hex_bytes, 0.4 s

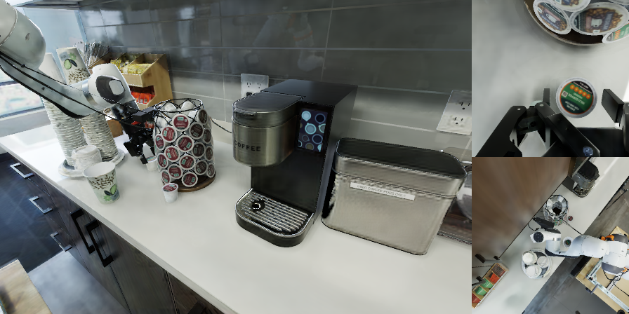R -338 412 773, 29 95 -9, -28 -1 -96, 66. Camera 462, -1 47 88, 100 3 0

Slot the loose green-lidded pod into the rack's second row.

800800800800800800404
